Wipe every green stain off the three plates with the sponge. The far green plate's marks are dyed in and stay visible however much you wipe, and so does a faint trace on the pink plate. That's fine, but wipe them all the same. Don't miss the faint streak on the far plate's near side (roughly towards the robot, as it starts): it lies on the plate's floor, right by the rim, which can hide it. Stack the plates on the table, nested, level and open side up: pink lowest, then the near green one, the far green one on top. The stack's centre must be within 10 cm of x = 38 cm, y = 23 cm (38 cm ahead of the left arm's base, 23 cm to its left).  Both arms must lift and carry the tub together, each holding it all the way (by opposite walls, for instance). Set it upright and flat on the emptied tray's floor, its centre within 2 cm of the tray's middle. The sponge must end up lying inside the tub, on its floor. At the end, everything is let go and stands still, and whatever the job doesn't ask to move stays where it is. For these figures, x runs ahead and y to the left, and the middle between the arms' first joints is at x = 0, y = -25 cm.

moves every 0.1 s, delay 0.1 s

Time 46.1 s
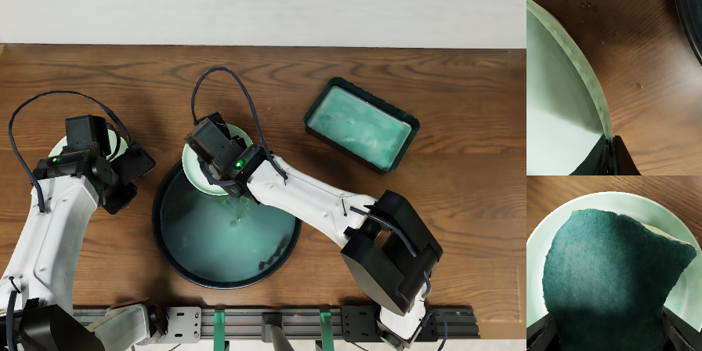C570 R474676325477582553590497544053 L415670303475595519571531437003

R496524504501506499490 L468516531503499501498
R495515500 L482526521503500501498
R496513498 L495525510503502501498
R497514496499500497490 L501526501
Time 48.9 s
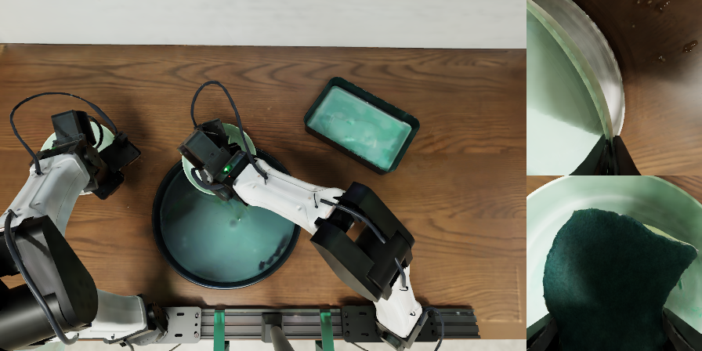C570 R472684327483581556593495536053 L404683312473594520572534440003

hold
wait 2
L498508503498500497498
L495516506497500494498
L496522505496500494498
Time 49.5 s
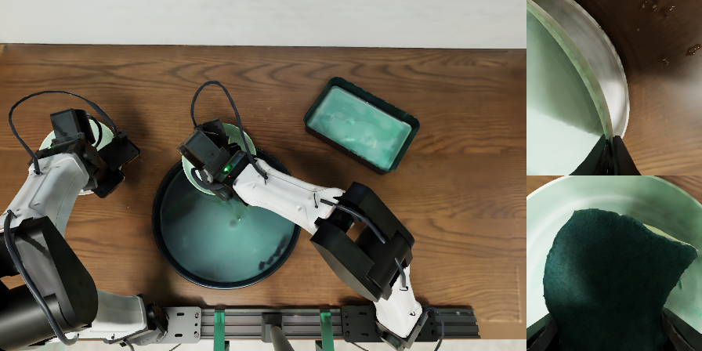C570 R472684327483581556593495536053 L404682314474594522572534440003

L498530498494500494498
L500527495495500496498
L500523494496500497498
L501520492495499497498
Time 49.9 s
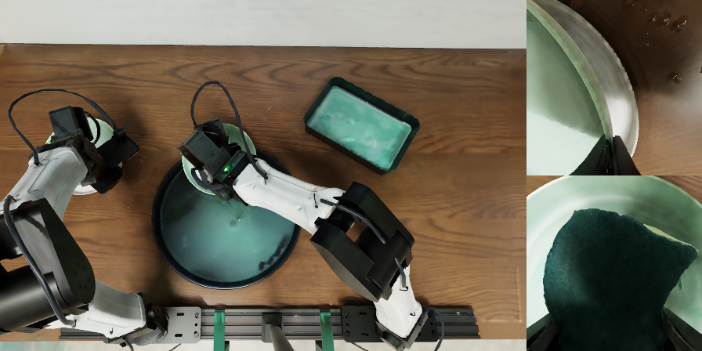C570 R472684327483581556593495536053 L403686316477595522573532440003

L502520489494499497498
L502519488494499497514
L501518488494499497513
L501518488494499497509
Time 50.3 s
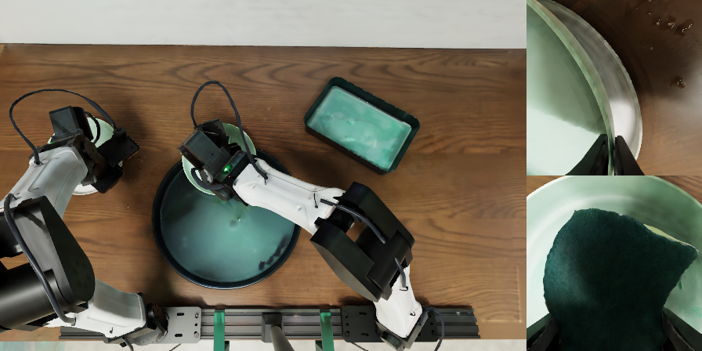C570 R472684327483581556593495536053 L403686317477595523573532440010

L501518489494499497500
L502516490495499498500
L503511492497500498500
L502494497500500500512
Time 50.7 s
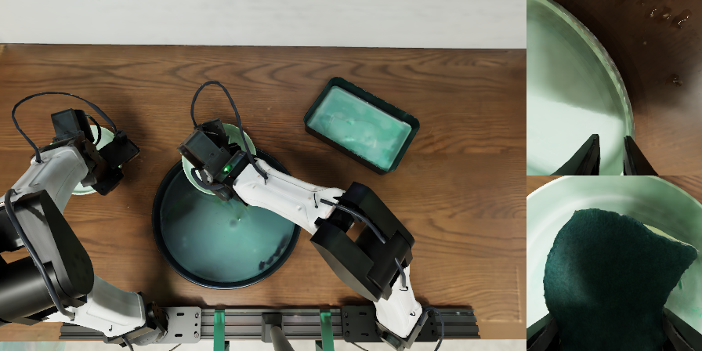C570 R472684327483581556593495536053 L403689315478596519574529439015

L500478504503500501512
L508455509504502498508
L516432516506504496500
L537433538511510487500
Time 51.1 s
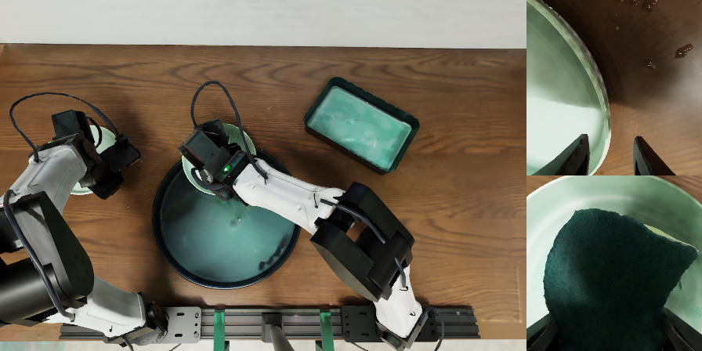C570 R472684327483581556593495536053 L405686312482597513575522437028

L557447552512515479500
L576467556509519470500
L584481555505521466500
L586485553504522464500
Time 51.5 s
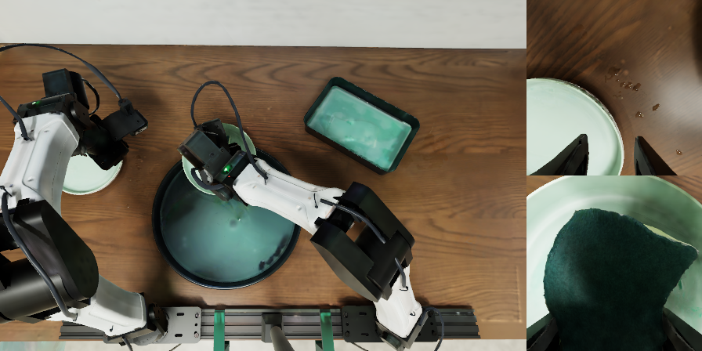C570 R472684327483581556593495536053 L419671326504597522569513429028

L588482553505523463500
L589479552505523462500
L590477551505523462500
L581494539505520466500
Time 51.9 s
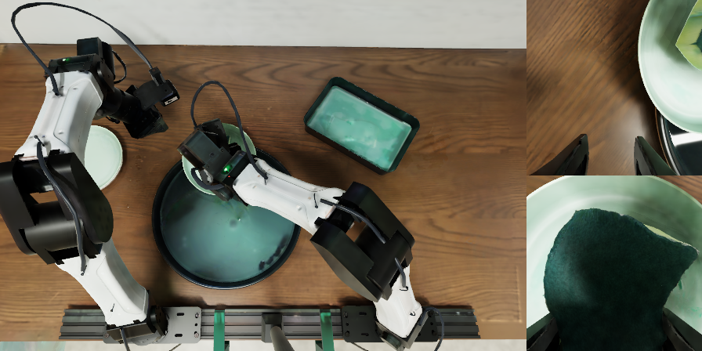C570 R472684327483581556593495536053 L440669341538591518556493418028

L571509528506517471500
L548518511503512480500
L529517504503507488500
L517506500503504493500
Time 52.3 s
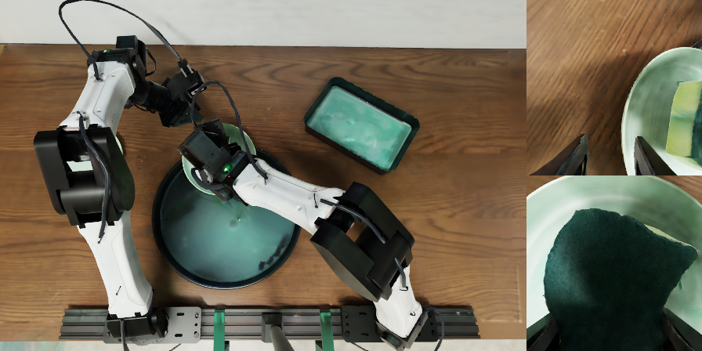C570 R472684327483581555593495536053 L461675352565575511537481409028

L512501497501503496500
L511497497501503497500
L510497498501502497500
L510497498501502498500
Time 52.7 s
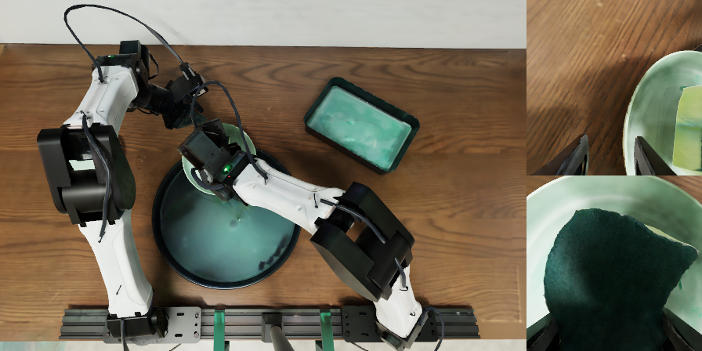C570 R472684327483581555593495536053 L462677352568573512536481409028

L510496498501502498500
L508495499
L506496500
L503496500
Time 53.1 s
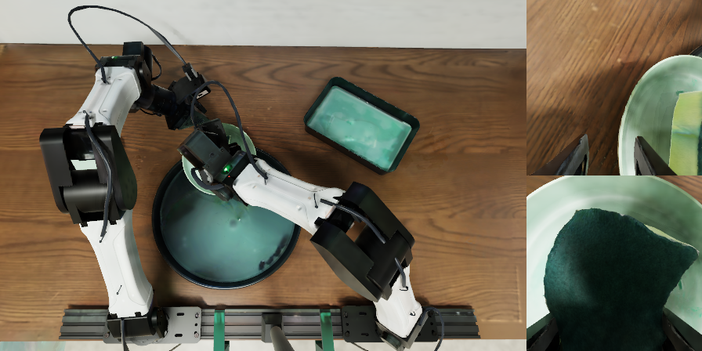C570 R472684327483581555593495536053 L464677351569572511535481408028

L501497500
L500497500
L500497500
L500496501
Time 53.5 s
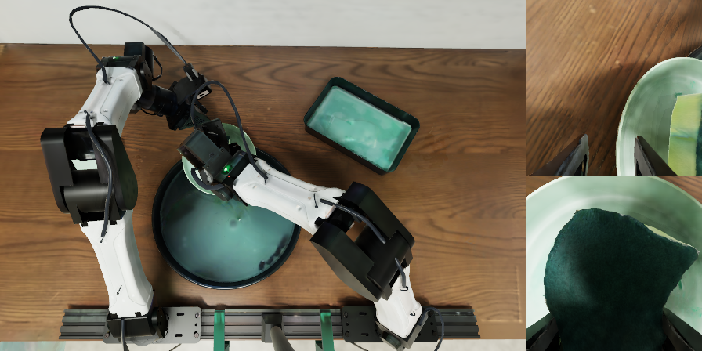C570 R472684327483581555593495536053 L464677351569571510534480408028

L500497501
L500497501
L500497501
L500497501
L500497501
L500497501
L493505495
L487514489501500502500
R500509501500497500490 L493520490
R500518503501494500490 L501523494
R502525500500494499490 L503519498499499501491
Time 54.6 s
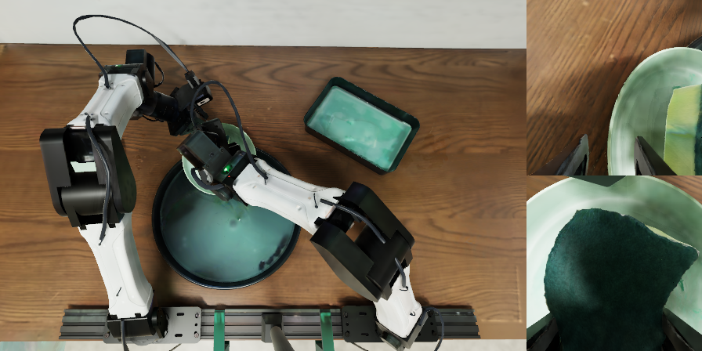C570 R472683327482581556593496537053 L464680349569571511533482407028

R510534493496496494490 L503515498498498501491
R515535492495498493490 L502511498497498501495
R514531494496499494490 L501509497496498501500
R513524495497499495490 L499507498497498501480
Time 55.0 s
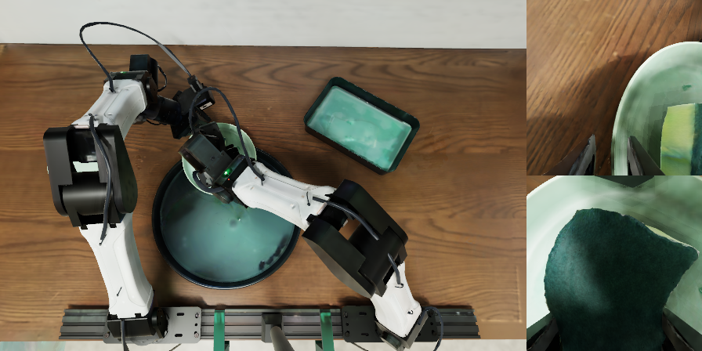C570 R470688327478580555591496541053 L465683349569571513533485407020

R513522495497499495490 L498507498497498501480
R513522495497500495490 L498507498497498501500
R513521495497500495490 L497507497497499501500
R513522495497500495490 L497507497497499501500
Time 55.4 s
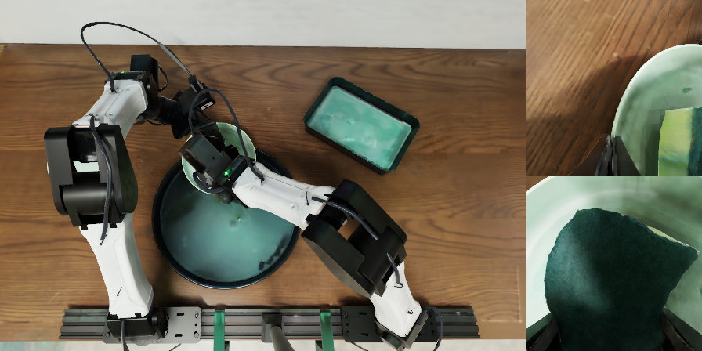C570 R470688327478580555591496542053 L466683349569571513533484407003

R513522495497500495490 L498507498497499501500
R513521492496506497490 L498506498
R512521489496513498490 L497506498
R510520488495524501490 L498506498
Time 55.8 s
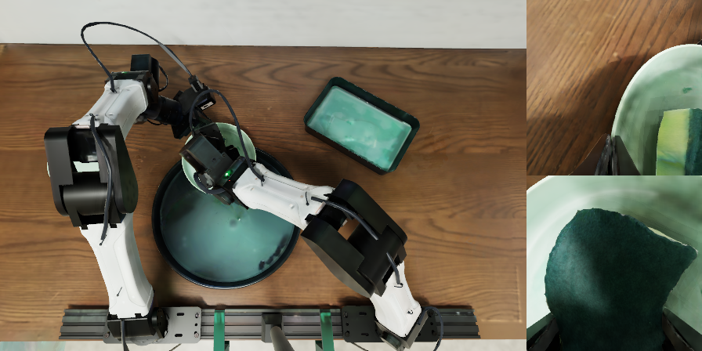C570 R470688327478580556591496542053 L466684349569571513533484407003

R505519489495533503490 L498506499
R500517491495540505490 L499506499
R493515492497543509490 L499506499
R487513494498544513490 L499505499
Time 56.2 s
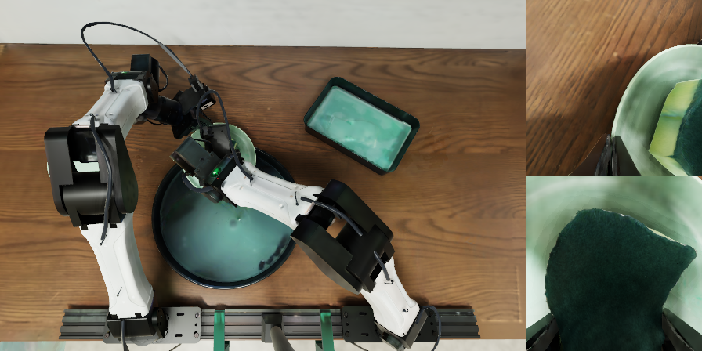C570 R474690328498581558599495511053 L466684349569571513533484407003

R484511496500545516490 L499505499
R482509499501544517490 L499505499
R482509502503543517490 L499505499
R483509501504528515490 L499505499
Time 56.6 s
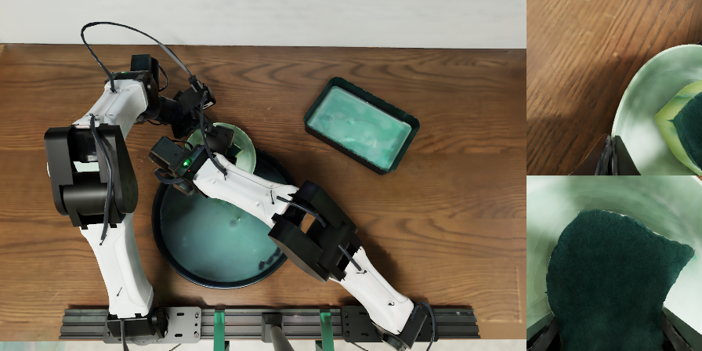C570 R473690327518583553595498470053 L466684349569571513533484407003

R485510501505514512490 L499505499
R490510498503494506490 L500505499
R496512493502479499490 L500504499
R499511490500468494490 L499504499
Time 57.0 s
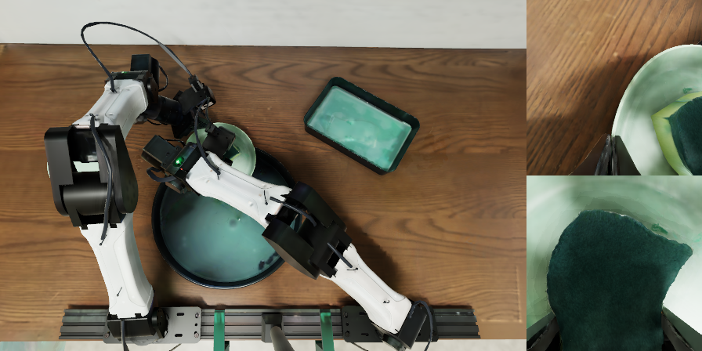C570 R470690328515582556591510461053 L466684349569571513533484407003

R503513488498462489490 L499504499
R508515487496457485490 L499504499
R513516487496455482490 L500504499
R517516490495454481490 L500504499
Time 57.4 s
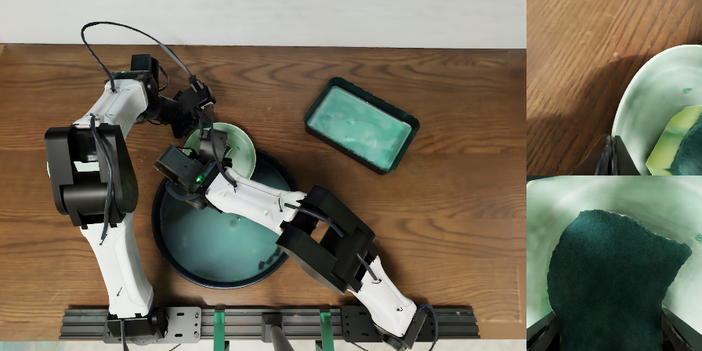C570 R467689326494578562599511496053 L466684349569571512533484407003

R520517492496454480490 L500503499
R520516495497454480490 L499503499
R519515497498454481490 L499502499
R519514500499454482490 L500502499
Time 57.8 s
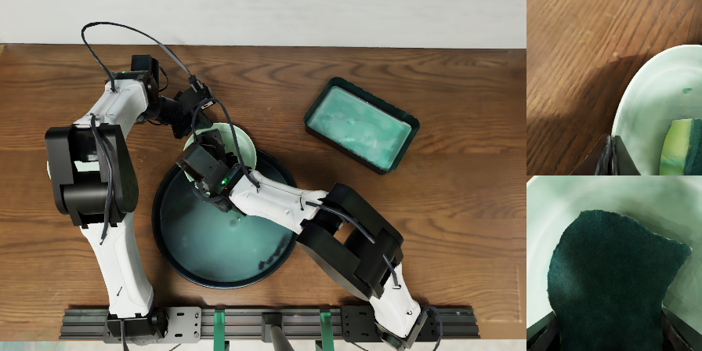C570 R469690325477580556592500539052 L466684349569571512534483408003

R519513501500454483490 L500502499
R515512504501455485490 L500502499
R511511505501454486490 L499502499
R505510504500457488490 L500502499
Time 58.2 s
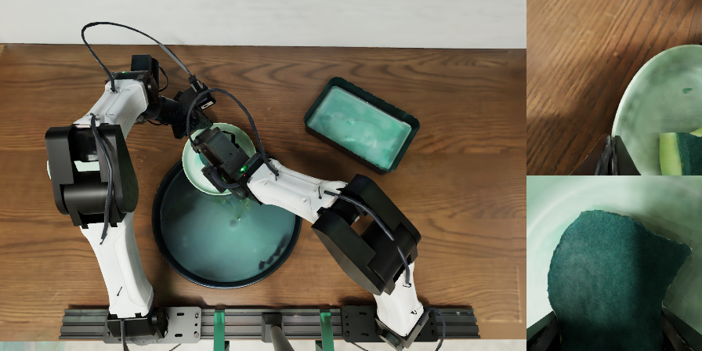C570 R471690326465583544566489574052 L466684349569571512534482408003

R499508506501459489490 L500502499
R492497506502471493490 L500502499
R489487506503481496490
R486472504504490499490
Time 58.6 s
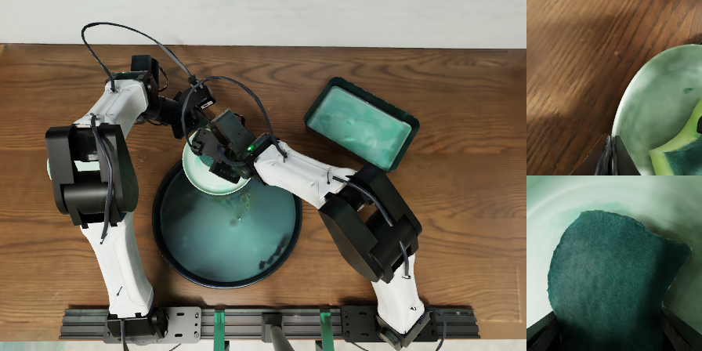C570 R473690328461587532536483592052 L466684349569571512535481408003

R484458504504494501490 L499501499502502501498
R496438506503497502490 L499500500503502501498
R507421510503499503490 L499500500503502501498
R531428519503501505490 L499500499502502501498
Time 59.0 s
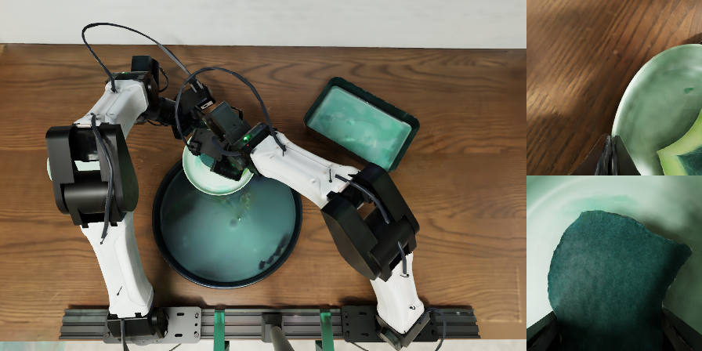C570 R474687327466590526530484594052 L466684349569571512535480409003

R551433532505503509490 L499500499502502501498
R566446536504504509490 L500500499502502501498
R574463528501502506490 L500500499502502501498
R572474520498500504490 L499487503504502501498
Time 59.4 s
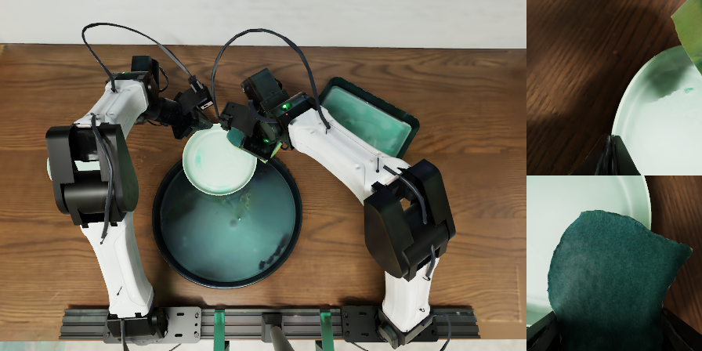C570 R495676336469592525537487592052 L466684349569571512535481408003

R569476519498498504490 L499474507507502502498
R568473521500498505490 L498449507508501501498
R568470526502498505490 L497423508508500501498
R567469531503498505490 L476412508509492498498
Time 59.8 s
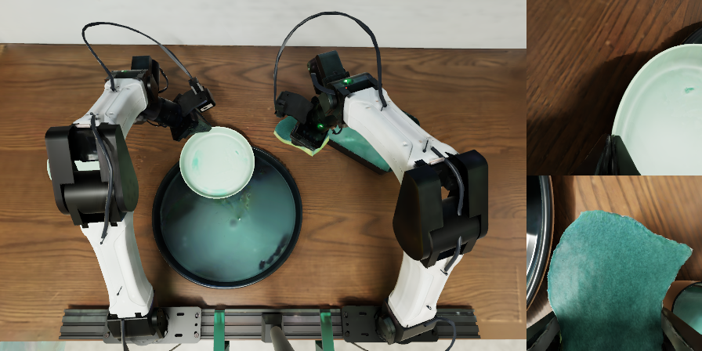C570 R524677340472595516543498590052 L464684346567574507534478409003

R566473535503498504490 L457407510512485495498
R567482533502498503490 L434424504511477493498
R569487532501498502490 L420441502509473492498
R551505528504497502490 L420456495506472491498
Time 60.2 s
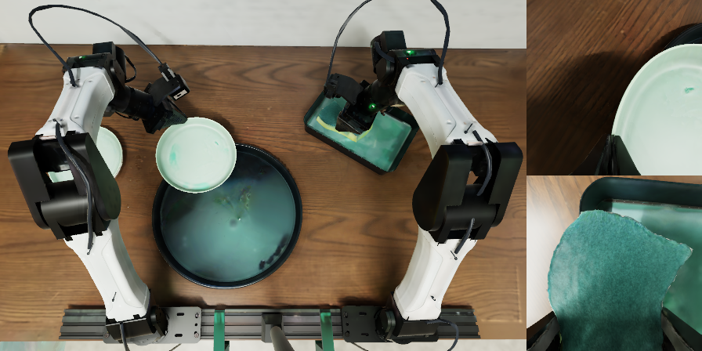C570 R547675348472595512547503588052 L452672346564576513544478413003

R534523524506497502490 L424464492504472490498
R511526514505496503490 L426464492505472490498
R498522506503496503490 L426461494506472491498
R493508502502497503490 L424462495506472492498
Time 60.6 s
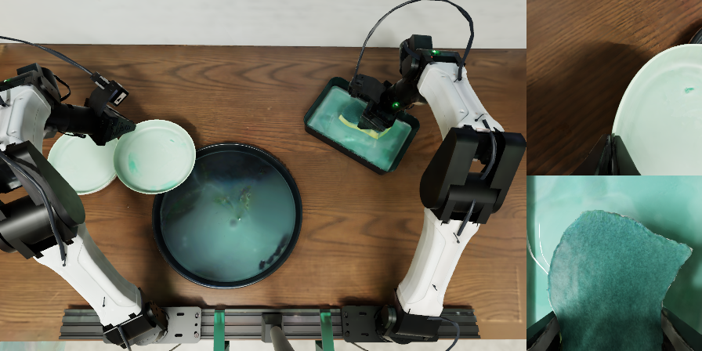C570 R564685354472595511547503588052 L419672340559575531570472434003

R493497503503498503490 L423464497506472492498
R493491505504498503490 L420467499506471492498
R494490505504499503490 L419473498505471491498
R494489505504499503490 L423479498504472491498
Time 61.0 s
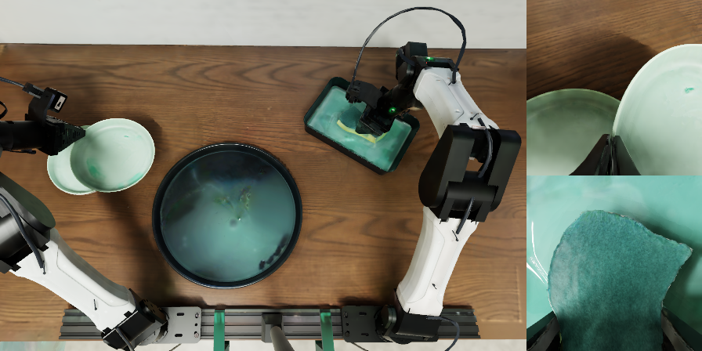C570 R564689354472595510546504589052 L391671335549575545586470458003

R494489504503499503490 L426482499504473492498
R495489504503499502490 L448495503505480494498
R496490504503499502490 L467507505506486495498
R497490503 L485508509507492497498
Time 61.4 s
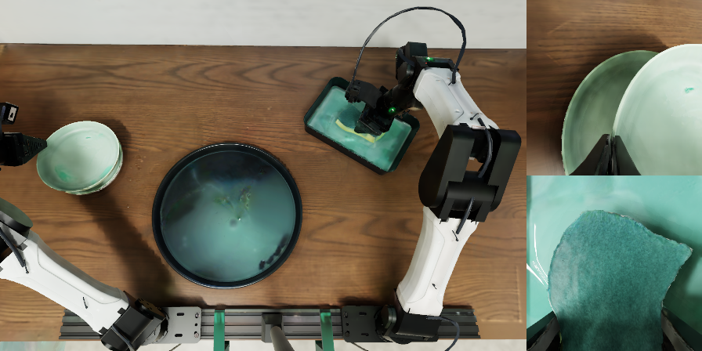C570 R563689354470595511545504589052 L368677331540574554592465481003

R498490503 L497507508506495496498
R499491503 L500495507506496496498
R500491503 L499484508507497497498
R500492503 L497476509508497498498
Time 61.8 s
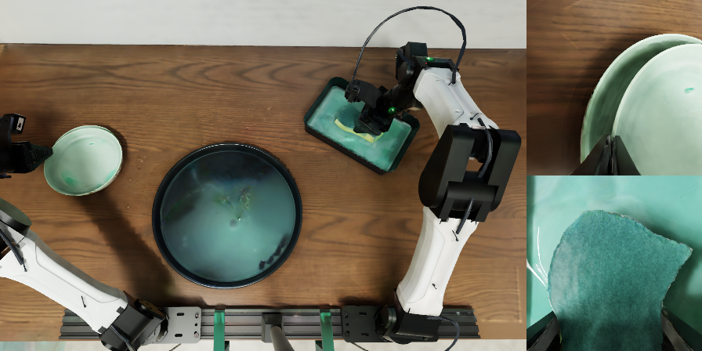C570 R562688354469594511545505589052 L367687331539575554592463485003

R500492503 L497475510508497498498
R500494503 L497475510508497498498
R500497502 L497475510508497498498
R500499502 L498475509508498498498
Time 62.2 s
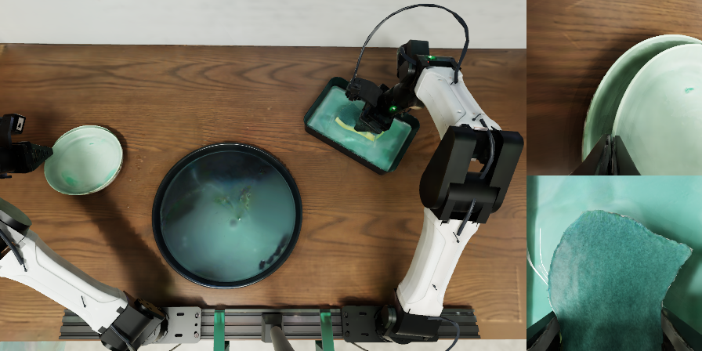C570 R562687354469594512545503589052 L367687331539574555592463485003

R501499502 L498477507507499499498
R501499502 L497479506506499500498
R500499502 L496481504505499502498
L496483504504500503498
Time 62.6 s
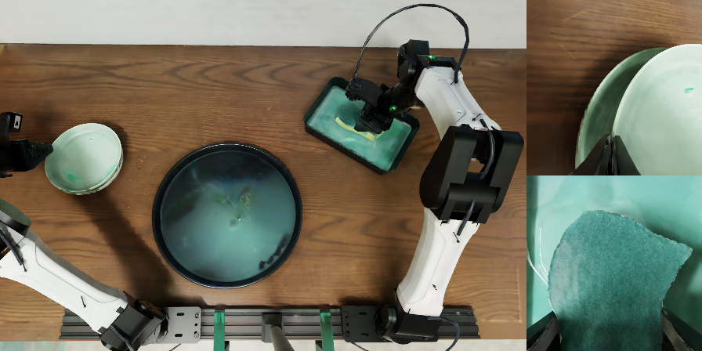C570 R562686354469594512545503589052 L367685333541571558590460486003

L497486503502500503498
L498492501
L499498500
hold
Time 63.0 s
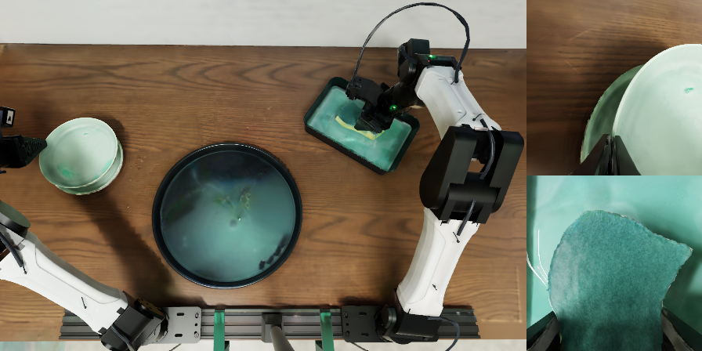C570 R562686355469594513545503589052 L366681334539570561591463485003

L500502499
L500502499
L500502499
L500502499
L500502499
L500502499
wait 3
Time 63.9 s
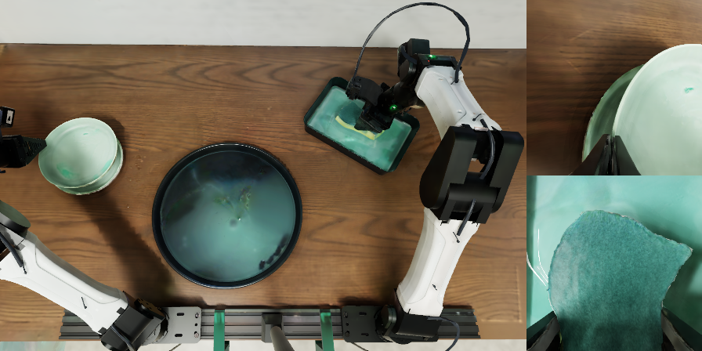C570 R562686355469594513545503589052 L366681334538570560592463485003

hold
R501509499 L497508501501500502498
R501517499 L493515501501500505498
R500522497 L495520500500501504498
R499529490495500500490 L500526496
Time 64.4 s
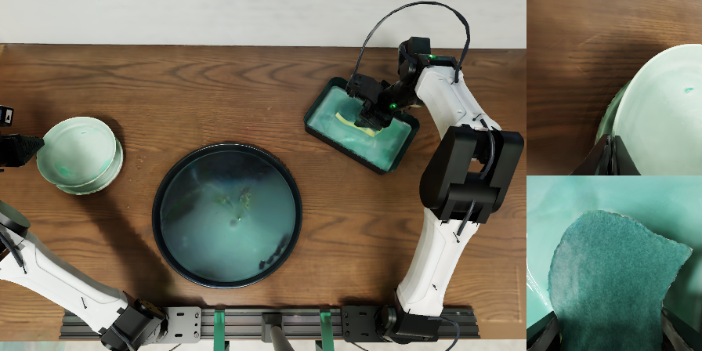C570 R562686358469594517545498589052 L364681335535570562593467484003

R499531487494500500490 L502526496
R499532486493500500490 L504527495
R499529486493500500490 L505526495498500497498
R500526486493500500490 L505525495497500497498
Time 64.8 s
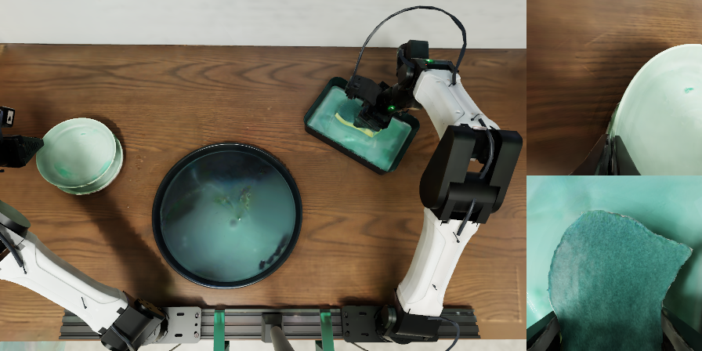C570 R563688358469593519545497589052 L363682335534571562594470484003

R500525486492500500525 L505522495497500497514
R500525486492500500525 L504521495497500497513
R500525486492500500520 L504520495497500497509
R500525486492500500500 L504521495497500497500
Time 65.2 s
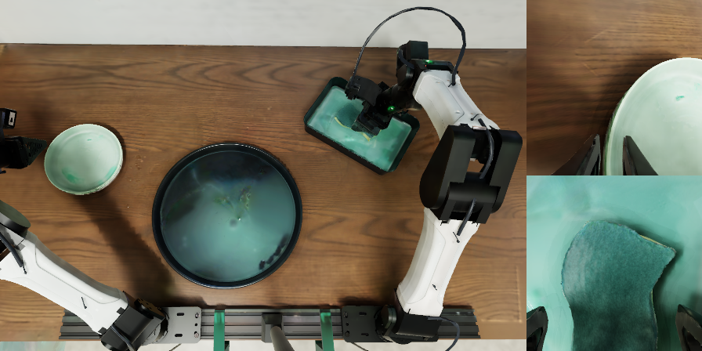C570 R563688358469593519545497589076 L363683335533571562594470484015

R500522487493500500500 L504519496498500497500
R500516490495500500500 L503516497498500497500
R500493495 L499501499499500499511
R500474499501500499500 L494483502501500502511
